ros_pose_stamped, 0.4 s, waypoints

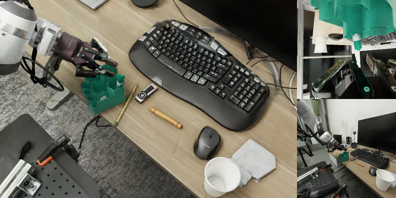R 573 177 138, 45 -80 -40, 87 49 1, 31. Camera 257 -294 873, 37 37 -85, 71 -70 0
pose: {position: {x: 0.5733, y: 0.1772, z: 0.1380}, orientation: {x: 0.424, y: 0.721, z: -0.275, w: 0.474}}
gripper: {position: 0.0307}

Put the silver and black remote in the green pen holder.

pose: {position: {x: 0.6041, y: 0.1602, z: 0.1450}, orientation: {x: 0.391, y: 0.861, z: -0.142, w: 0.294}}
gripper: {position: 0.0309}
